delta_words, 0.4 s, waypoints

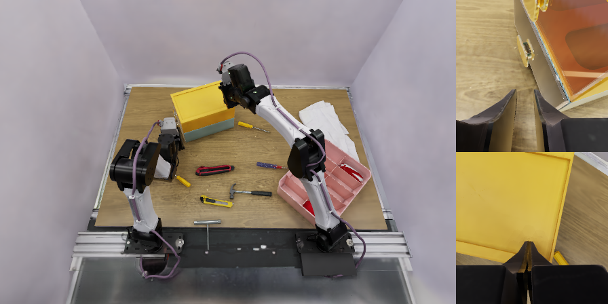R -4 783 685, -46 60 66, 82 0 57, 0. L -216 913 598, -3 26 97, 100 -7 5, 18. Camera 961, 1 87 49, 100 -1 0

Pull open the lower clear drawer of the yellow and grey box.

R left 1 up 10 away 2 tipaway 1 cw 1 tipleft 1 L up 4 away 3 tipaway 1 close 1
